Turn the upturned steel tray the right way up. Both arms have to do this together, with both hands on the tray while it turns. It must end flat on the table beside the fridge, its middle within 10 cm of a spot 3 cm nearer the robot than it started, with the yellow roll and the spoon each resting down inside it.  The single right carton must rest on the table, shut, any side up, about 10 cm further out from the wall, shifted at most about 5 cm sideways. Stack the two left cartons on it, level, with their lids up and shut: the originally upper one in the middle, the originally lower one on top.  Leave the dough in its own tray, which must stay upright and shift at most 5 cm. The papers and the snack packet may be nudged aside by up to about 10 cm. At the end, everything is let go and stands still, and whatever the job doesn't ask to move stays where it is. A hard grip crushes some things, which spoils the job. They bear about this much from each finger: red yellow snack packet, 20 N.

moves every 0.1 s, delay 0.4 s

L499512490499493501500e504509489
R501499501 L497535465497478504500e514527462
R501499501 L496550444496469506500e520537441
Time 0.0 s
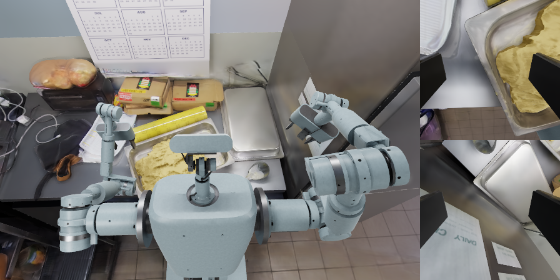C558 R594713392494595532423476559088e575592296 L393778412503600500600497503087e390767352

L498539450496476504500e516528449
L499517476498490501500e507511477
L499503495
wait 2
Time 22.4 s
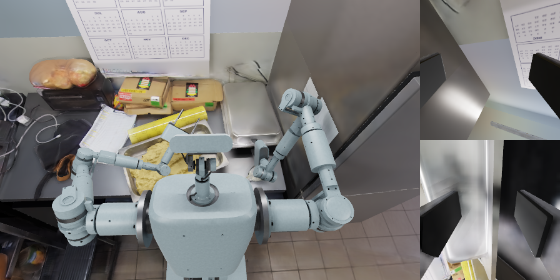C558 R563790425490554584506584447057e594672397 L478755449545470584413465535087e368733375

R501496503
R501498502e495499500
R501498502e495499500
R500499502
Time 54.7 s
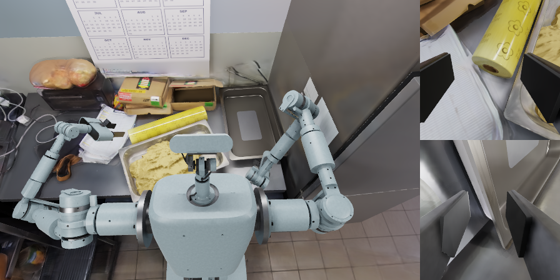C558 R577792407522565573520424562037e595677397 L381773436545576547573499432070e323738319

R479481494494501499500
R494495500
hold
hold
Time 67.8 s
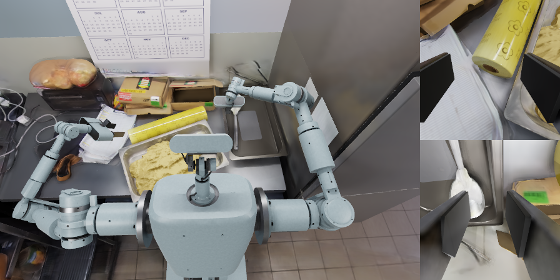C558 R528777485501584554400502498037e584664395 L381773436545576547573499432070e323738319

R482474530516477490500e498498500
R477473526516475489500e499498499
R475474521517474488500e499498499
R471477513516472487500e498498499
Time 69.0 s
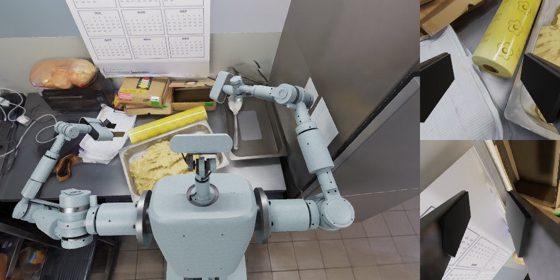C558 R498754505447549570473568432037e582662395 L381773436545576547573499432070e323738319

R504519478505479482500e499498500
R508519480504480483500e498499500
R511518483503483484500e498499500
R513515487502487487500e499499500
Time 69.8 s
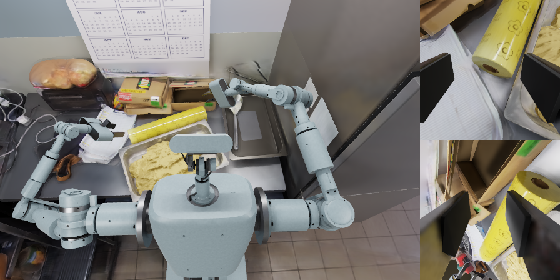C558 R498768487441570539553571454037e581661394 L381773436545576547573499432070e323738319

R500501499
hold
hold
hold
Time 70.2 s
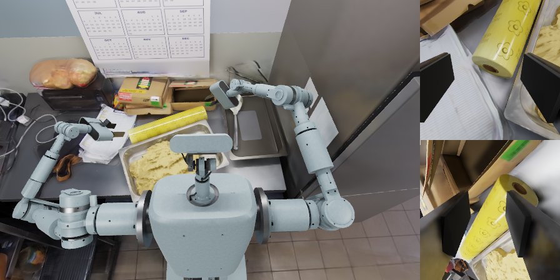C558 R501770485444574536562567459037e581660394 L381773436545576547573499432070e323738319

R500506502500500500463 L500505500500500500460
R500511504500500500463 L500510500500500500460
R500513504500500500481 L500513499500500500460
R500514504 L500513499500500500465
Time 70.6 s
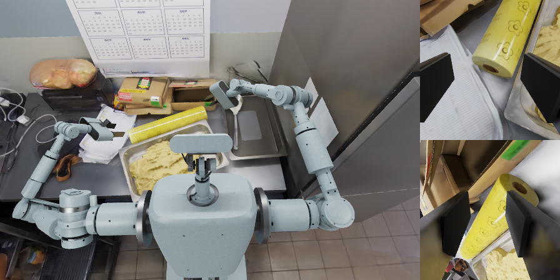C558 R501770485444574536562567459037e580661394 L381773436545576547573499432070e323738318

R500511503 L500510499499500500479
R500511503 L500510500
R499512503 L500511500
R500514503 L501512499
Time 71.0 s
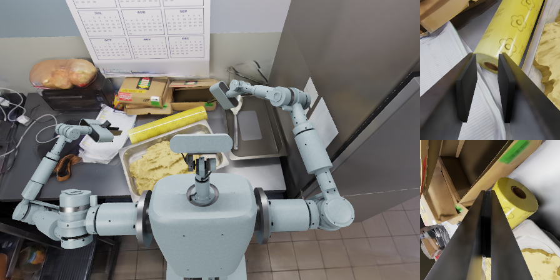C558 R501775487444574537562567459000e580665395 L380778436544576548574500432001e323739317

R500514504e504518503 L501513500
R500511503e504515503 L500510500
R499511501 L500510499
R500513502 L500512499
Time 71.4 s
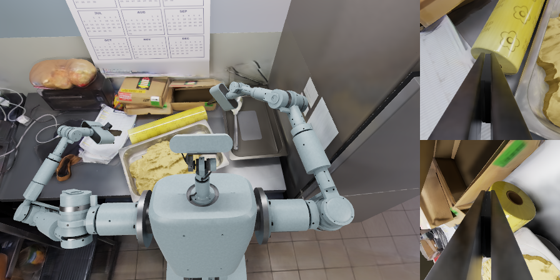C558 R501780489444574537562567459000e580670396 L380782436544576547574499432000e324740317

R500514501 L500512499
R499514501 L500512500
R499511501 L500510500
R498511499 L502509500
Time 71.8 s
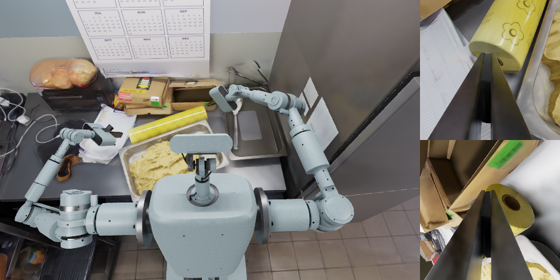C558 R501785490444574537562567459000e580676397 L380787436544576547574499432000e325742316

R498513499 L505510501
R497514498 L505511502
R497514498 L505511502
R497510499 L504507501
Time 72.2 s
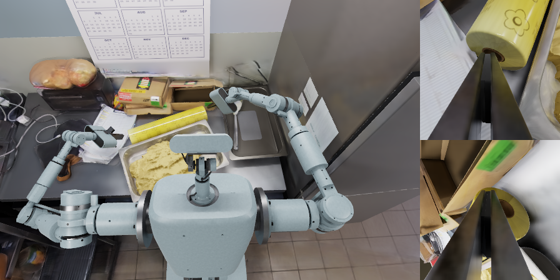C558 R501790490444574537562567459000e579681397 L381791436544576547574499432000e326743315

R493504497 L506503501
R488501495e498502500 L510501503
R487501495e497503499 L512500505
R487501494 L511500505
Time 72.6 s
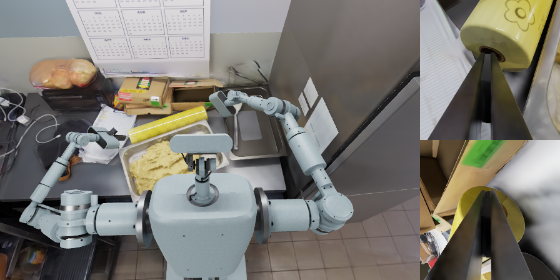C558 R500795489444575536562567459000e578685397 L382795437544576547574499432000e327745316

R489501495 L509500504
R493501496 L506500501
R495500497 L504500500
R495497497 L503496500
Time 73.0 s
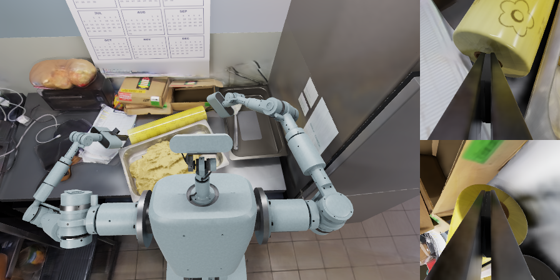C558 R498795490445574538562567460000e577686397 L384796439542577547574500433000e328746318

R494495497 L503492500
R495492498 L503489501
R495489499 L504485502
R496485501 L506479504
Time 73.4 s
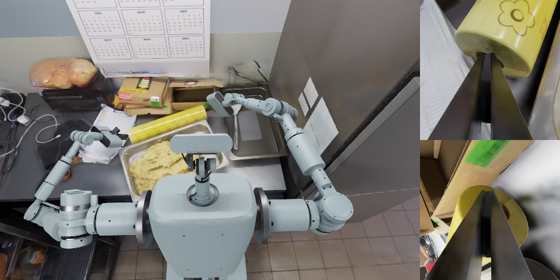C558 R498795490446574539563567460000e576686397 L384796440541578547574501433000e329746319

R498482501 L507476504
R501479501499501501500 L510475505501501499500
R504477502499503500500 L512475505
R509474503499504499500 L517472505501502499500
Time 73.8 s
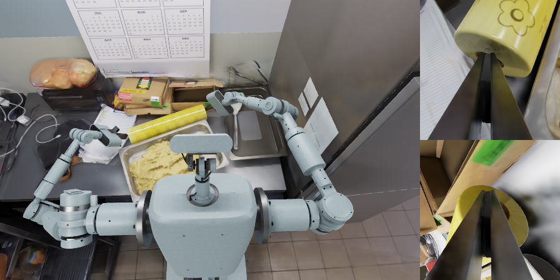C558 R498792490446575538563566460000e576683397 L384793439541579546574500433000e328745320

R512472503499504499500e509475497 L521470506501503498500
R516471504499505500500e511473496 L526469506502503498500
R520471503498507500500 L530470505502504498500
R510482502499504499500 L519482503501503499500
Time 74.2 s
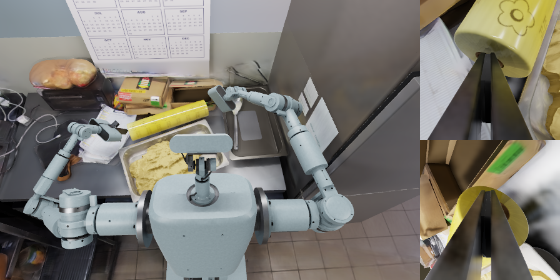C558 R501782492448576540562565457000e578674396 L388781441541579546574501432000e329743326

R498495499 L507493502
R500500500500500500500 L500500500500500500500
R500500500 L500500500500500500500
R492500496 L505497500
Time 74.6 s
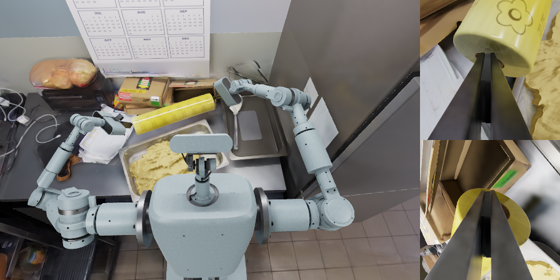C558 R509772494452577542559564451000e581665395 L396772443544578545571500430000e330742332

R498499499 L501498499
R499499500 L501498499
L501499499
R499499500 L500499499
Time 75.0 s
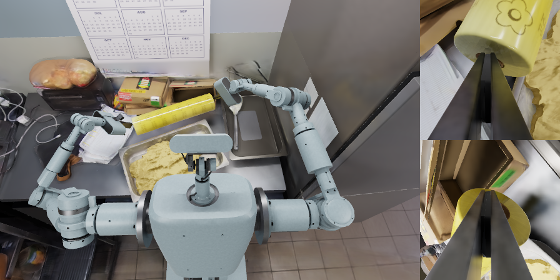C558 R509772493453578542560563450000e580663395 L396772443544578545571501429000e330742332

L499499499
R499500500
R500500500 L500499499
R501499500 L499499499
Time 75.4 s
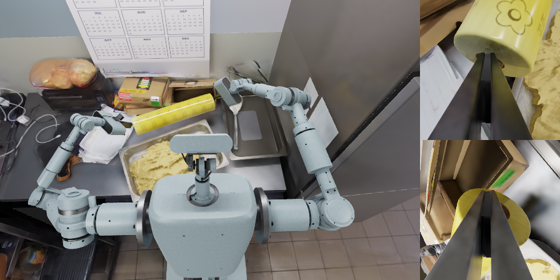C558 R509772493453578542560563450000e580663395 L396772443544578545571500429000e330742332

R501499501 L499499499
R496503500
R496504499
R498501499
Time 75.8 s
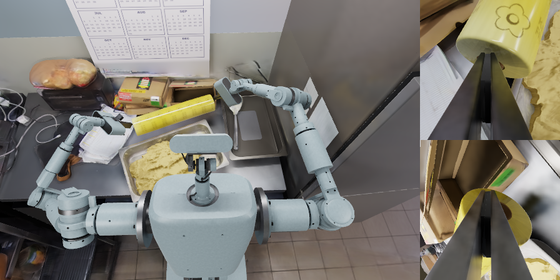C558 R509772493452578541559563450000e581664395 L396771443545577545570500429000e330741332

hold
hold
hold
hold
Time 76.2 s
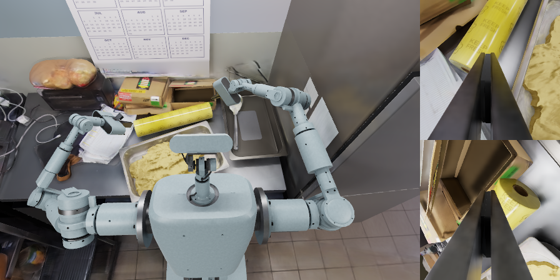C558 R508772493451577541559564451000e580664395 L397770443546576545570500429000e330741331

hold
R501505501500499501500 L496504503
R501510501 L493508506
R501512501500499501500 L493509507500501500500
R502511502 L493509506
R502511502501499501500 L493510506
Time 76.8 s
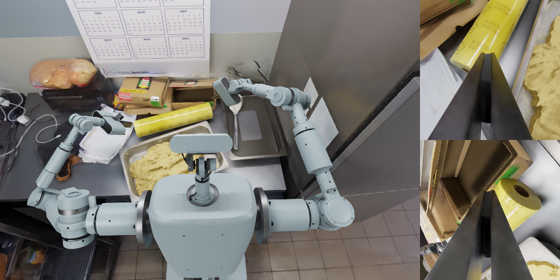C558 R507773493451577541559564451000e581665395 L396771443546576545570500428000e330741331

R501511501 L493510506
R502512501 L493510506499501500500
R502511501500499501500 L493509506
R501511501e508515502 L493508507
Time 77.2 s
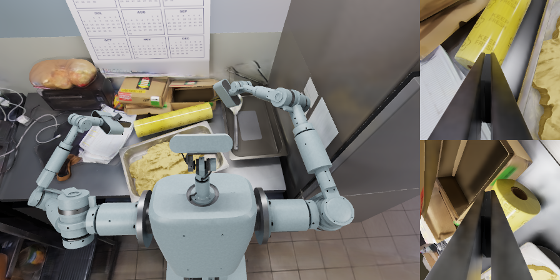C558 R508778493449576541559565452000e582670396 L393775446546576545569501428000e330742332

R501512501 L493509507500501500500
R501512501500499501500 L493510506
R501511501 L493509506
R501511501 L495511505
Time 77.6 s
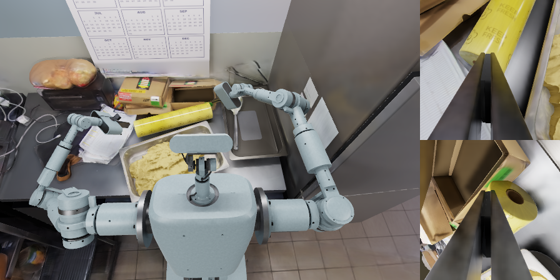C558 R508782495448575541559566454000e584675397 L389779448547577544569500427000e331742333

R500512500 L496512504
R500512500 L497513503500501500500
R500511500501500501500 L497512503
R500511499 L498512501
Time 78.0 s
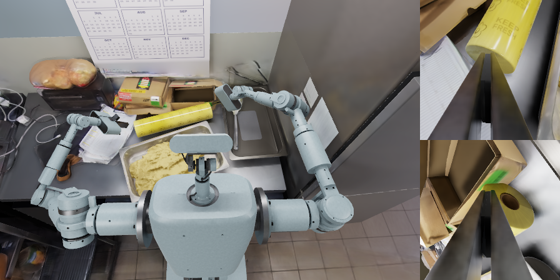C558 R509787495447575540559567454000e585681398 L386783451547577544568500427000e332743333

R499511499 L500514500
R499511500 L501515499
R499510500 L500513499
R499506499 L500507500
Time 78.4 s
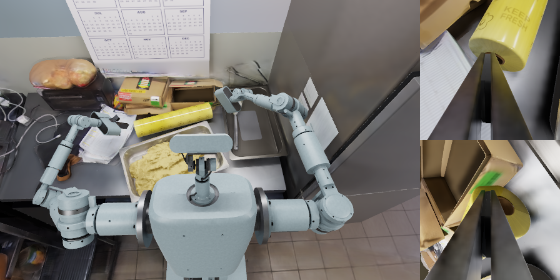C558 R509792495446574541558567454000e585685398 L385788453547576544567500426000e333744334

R496503498 L504504501
R493502498 L508504502
R492502498 L509504503
R493502498 L508503502
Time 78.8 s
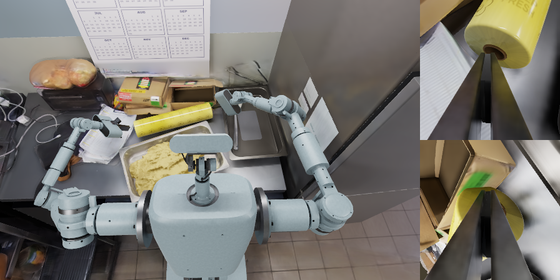C558 R509796495446574541558567454000e584688398 L386793452548576543567500426000e334746333

R493502497 L507503502
R494501498 L505503502
R495500498 L504499501
R495499497 L505497500
